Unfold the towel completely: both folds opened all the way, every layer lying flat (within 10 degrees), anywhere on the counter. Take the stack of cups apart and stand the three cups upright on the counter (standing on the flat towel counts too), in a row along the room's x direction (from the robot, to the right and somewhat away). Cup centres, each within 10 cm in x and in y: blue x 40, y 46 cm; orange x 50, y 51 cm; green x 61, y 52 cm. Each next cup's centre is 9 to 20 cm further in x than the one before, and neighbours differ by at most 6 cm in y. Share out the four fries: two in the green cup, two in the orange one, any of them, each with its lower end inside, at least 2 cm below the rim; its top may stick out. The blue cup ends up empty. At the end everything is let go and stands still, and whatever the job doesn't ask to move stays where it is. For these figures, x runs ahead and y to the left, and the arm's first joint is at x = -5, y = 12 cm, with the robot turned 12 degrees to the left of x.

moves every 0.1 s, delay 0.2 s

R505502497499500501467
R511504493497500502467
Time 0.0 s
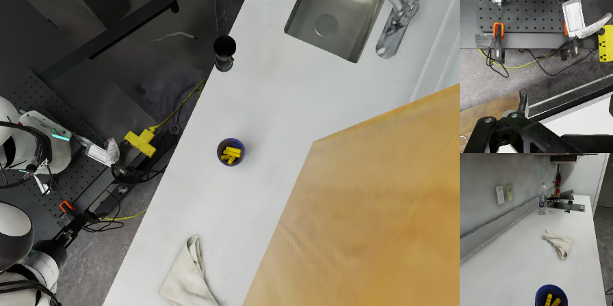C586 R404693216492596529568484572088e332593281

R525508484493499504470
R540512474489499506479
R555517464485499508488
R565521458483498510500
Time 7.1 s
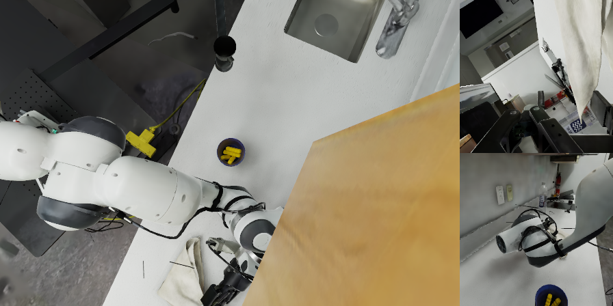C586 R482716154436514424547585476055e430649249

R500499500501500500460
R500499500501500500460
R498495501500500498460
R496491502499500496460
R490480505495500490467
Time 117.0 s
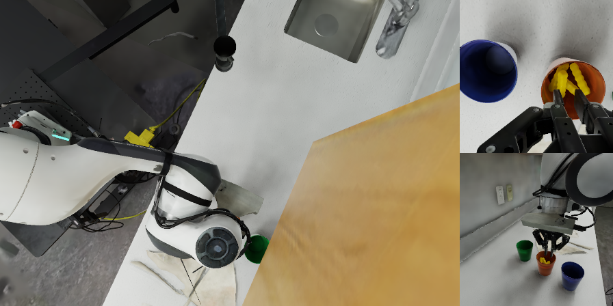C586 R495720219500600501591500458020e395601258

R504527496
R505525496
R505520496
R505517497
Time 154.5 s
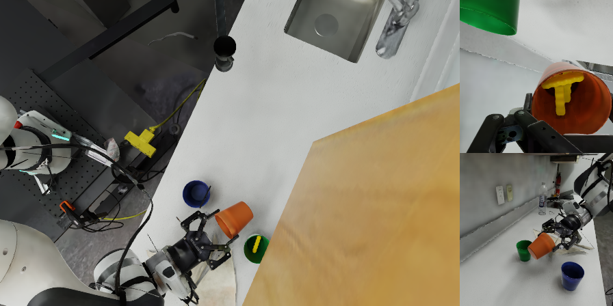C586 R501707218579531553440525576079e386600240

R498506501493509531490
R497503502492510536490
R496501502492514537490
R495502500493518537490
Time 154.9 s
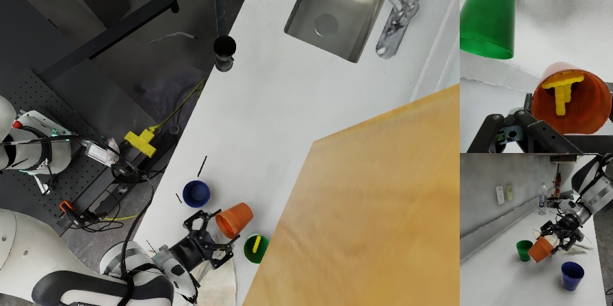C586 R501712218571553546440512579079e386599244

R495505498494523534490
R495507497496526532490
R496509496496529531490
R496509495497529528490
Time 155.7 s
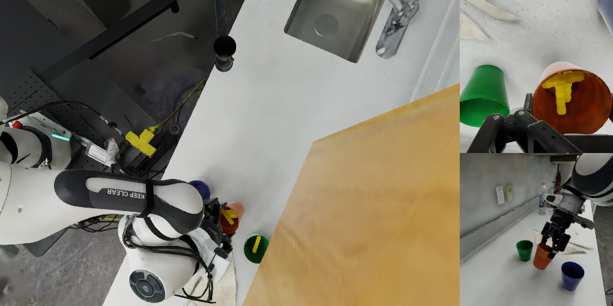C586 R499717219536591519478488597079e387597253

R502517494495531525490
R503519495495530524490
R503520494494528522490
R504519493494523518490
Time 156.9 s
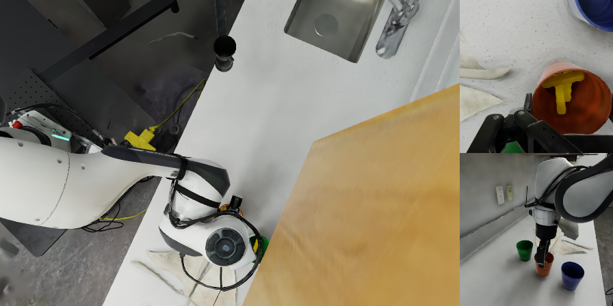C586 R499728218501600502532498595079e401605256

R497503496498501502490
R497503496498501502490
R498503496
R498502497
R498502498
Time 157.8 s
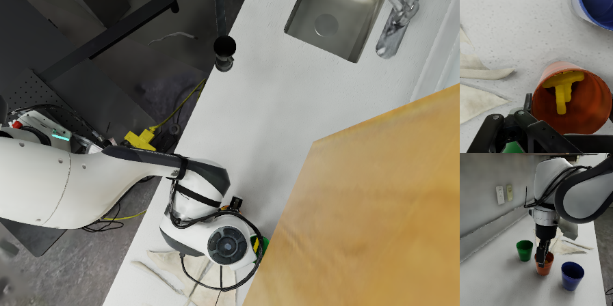C586 R499728217500600500532500595079e401605256

R499502500
R499502500
R499502500
R499502500
R499502500
R499502500500500500514
R499502500500500500510
R499502500500500500510
R500500500500500500505
R503494501
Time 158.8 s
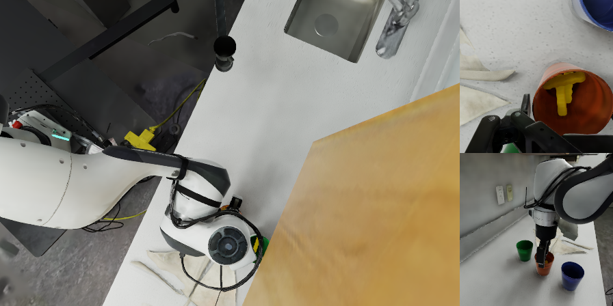C586 R498730217498600500533501595088e401606256

R505490502
R505489502
R502491502
R500494503
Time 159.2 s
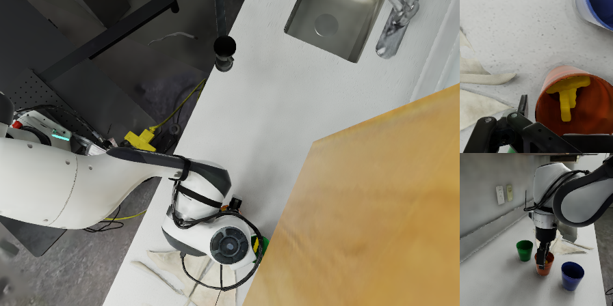C586 R499730216499600499533501595088e402606255

R498496503
R497498503
R496500503
R496501502
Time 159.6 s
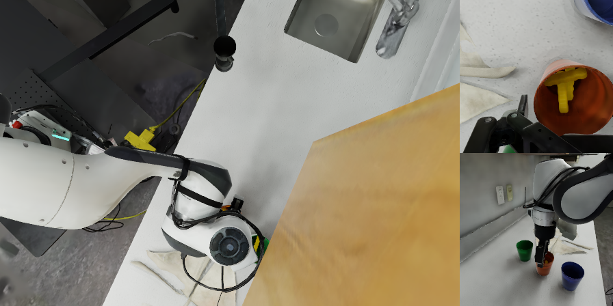C586 R500728216500600499532501595088e402606256

R496499502
R497496501
R499488501
R500482500
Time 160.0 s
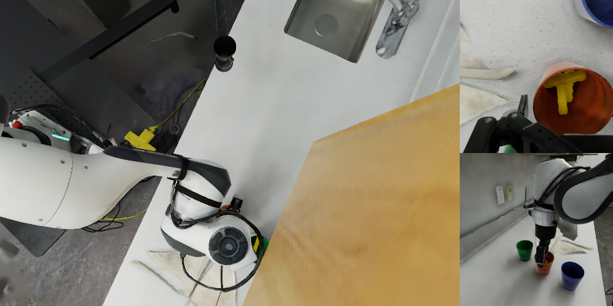C586 R499728217500600500532501595088e401605256

R505475498500503500500
R510471495500505500500
R515473492500506500500
R519476489499507501500
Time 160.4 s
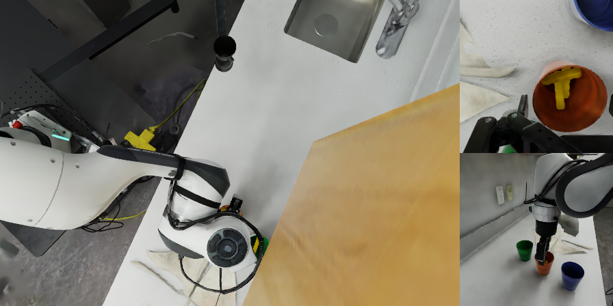C586 R499723217500600500534500594088e399604256

R518484488499506501500
R517490489499505501500
R514498491499504501500
R511503492
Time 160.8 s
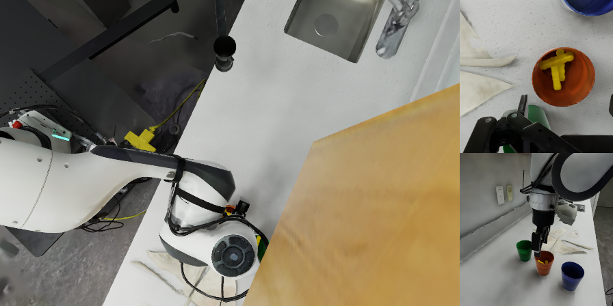C586 R503715216501600500540499592088e398603256

R509506493
R508507493
R508506493
R508505494
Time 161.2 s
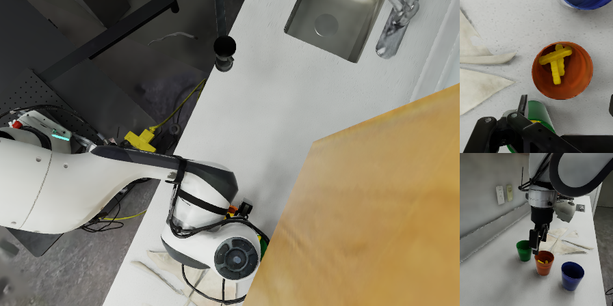C586 R503714215501600500542500591088e399604256

R506503496
R504502499
hold
R500499502
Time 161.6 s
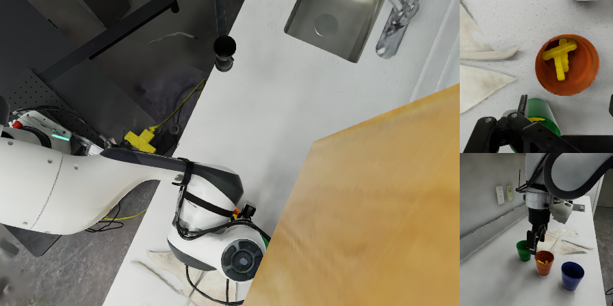C586 R505716214499600499542501591088e401606255

R498498501
R498498501
R498499501
R498499502
R498499502
R498499502
R498499502
R498499502
R498499502501500500460
R498499502501500500460
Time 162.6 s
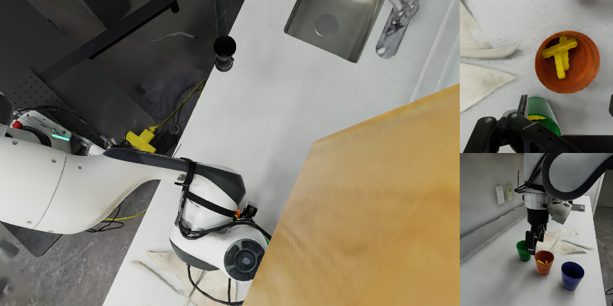C586 R506716213499600499542501591088e402606255

R498499501501499500460
R498499501500499500460
R499499501500499500460
R499500500500499500461
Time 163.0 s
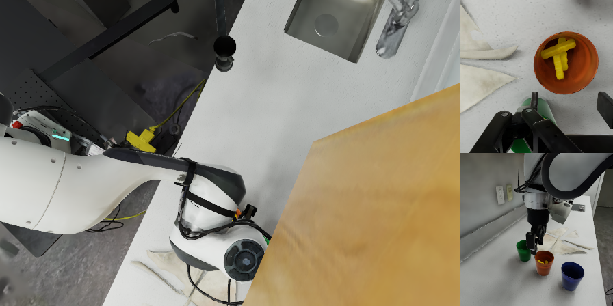C586 R506716214499600500542501591058e402606255

R499500500500499500470
R499500500500499500479
R500500500500499500488
hold
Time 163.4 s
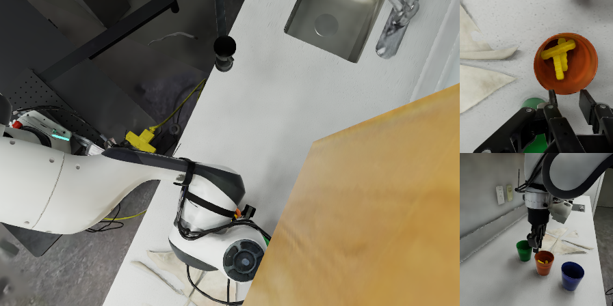C586 R505716214499600500542501591022e402606255

hold
hold
hold
hold
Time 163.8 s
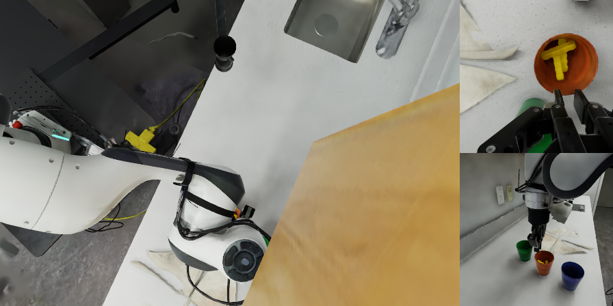C586 R505716214499600500541500591019e401606255

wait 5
R498502501
R497503502500501500500
R492508504500502500500
R489512507500504499500
R488518507500504499500
R490522508500505498500
R495525506500504498500
R499527504499504497500
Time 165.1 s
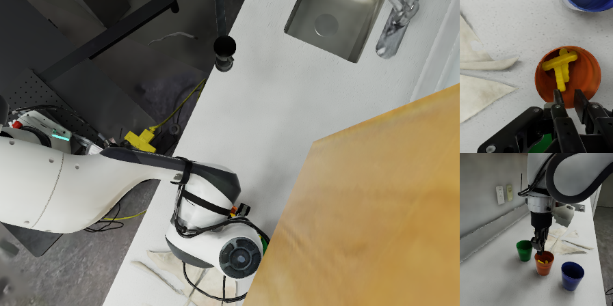C586 R501720216497600501542500591019e401605256

R503526502499504497500
R505526500499503497500
R507523498499503498500
R509520497499503498500
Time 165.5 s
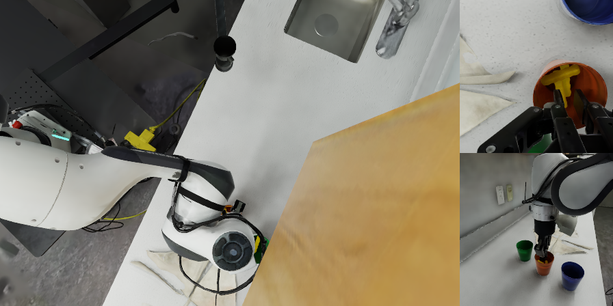C586 R499726217498600501543500590019e401605256

R510516497499503498500
R510512496499502498500
R510509496498502498500
R510507496498502497500
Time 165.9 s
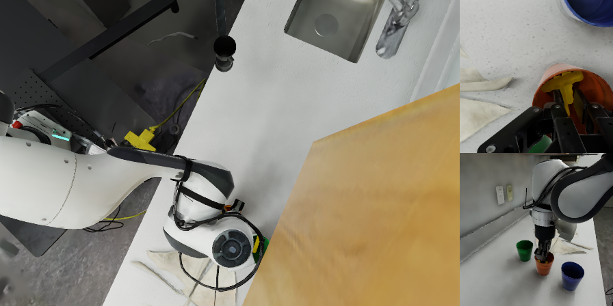C586 R499729217497600502544500590019e402606256

R510507496498502497500
R510507497499502498500
R507507498
R506506499
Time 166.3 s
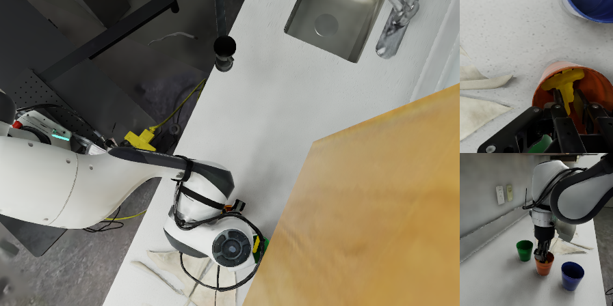C586 R500730217499600501544500590019e403607256

R505503499
R504500499
R503498500
R501498500
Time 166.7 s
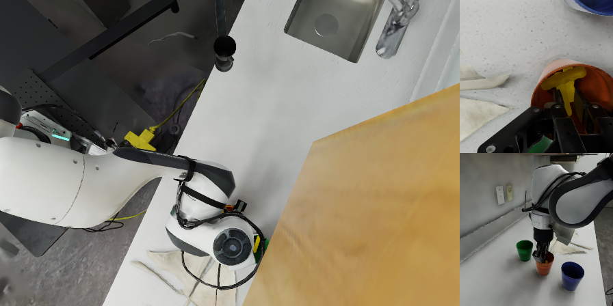C586 R501732216499600500545500589019e404608256

hold
hold
R498500500
R498500500
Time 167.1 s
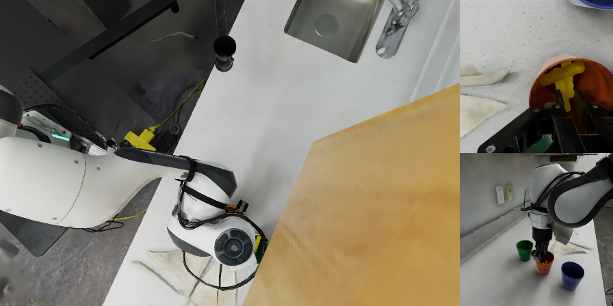C586 R502731216500600500545500589019e404608256

R498500501
R498500500
R498500500
R498500500
R498500501
R498500501500500500481
R498499500500500500481
R498499500500500500484
R498499500500500500491
R498499500500500500491
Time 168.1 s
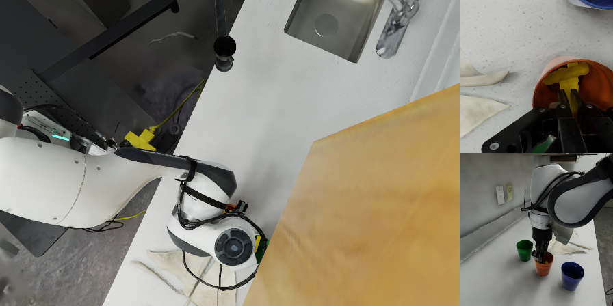C586 R502731216500600500545500589010e404608256

R498499500500500500491
R498499501
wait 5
R498499500499500499491
R498498500498500498491
R499497500496500494491
R501496499494500490491
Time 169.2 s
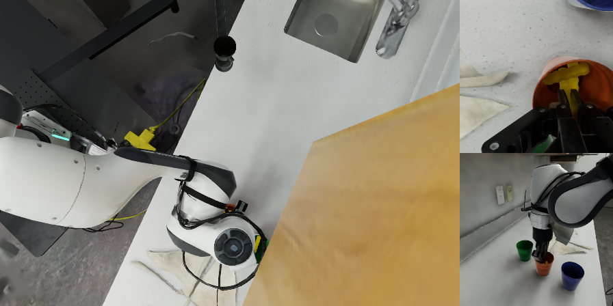C586 R501731216500600500545500589010e404607256

R502494499492500485491
R501492498491500483491
R499489499490500482491
R498486499490500483491
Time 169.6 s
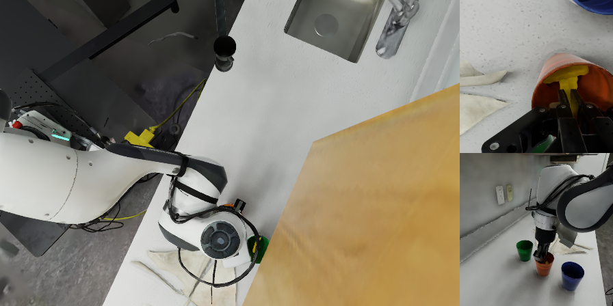C586 R502731216511599495546499589010e400605257

R497480500491499485491
R497475500493499488491
R498471500495499491491
R498469500496499494491
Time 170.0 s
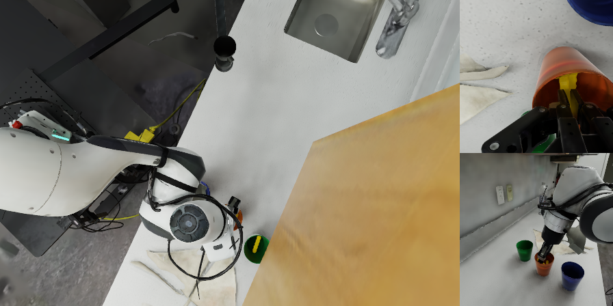C586 R501727217525596487546500589010e395601259

R500473499497499496491
R501478499498499497491
R502486499
R502492498
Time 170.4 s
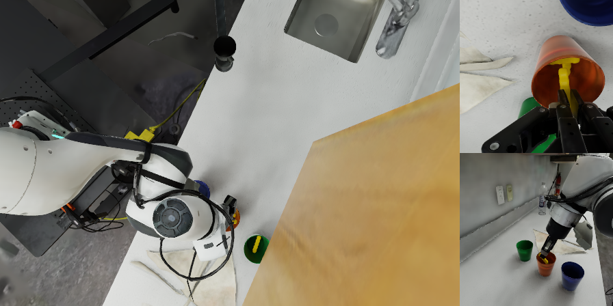C586 R500720217530594486546499589009e389598259

R502496497
R503497497
R504497497
R504497497
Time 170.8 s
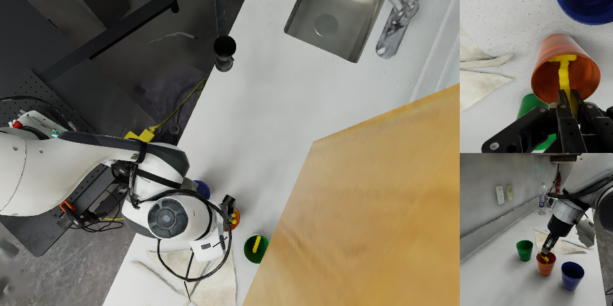C586 R500719217530594486546499589009e388597259

R504497498
R504497498
R504498498
R503499499
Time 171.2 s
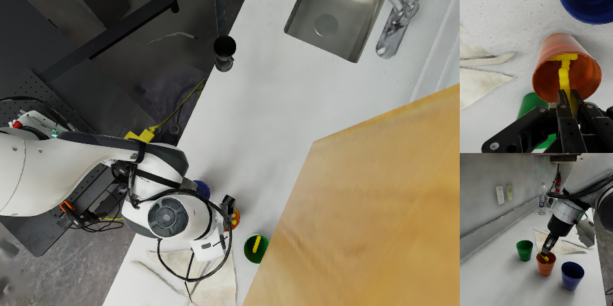C586 R500719217530594485545500589009e388597259

R502500499
hold
hold
hold
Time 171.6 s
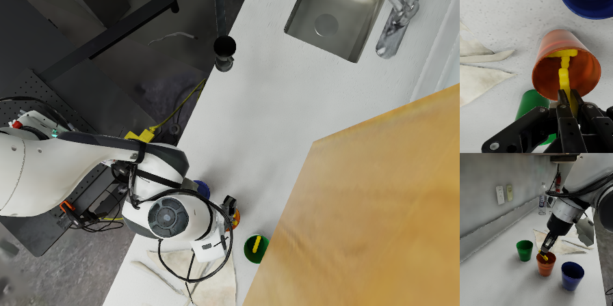C586 R500718217531594485545500589009e387597259

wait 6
R502498498
R503494496
R507486491
R509479487
R516476480
R521475474
R529483468
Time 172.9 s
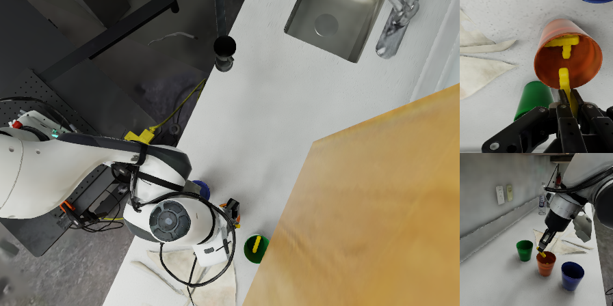C586 R504713214532594484546500589009e388597259

R535493463
R538507465501498503491
R539517468502498504491
R533528477503498505491
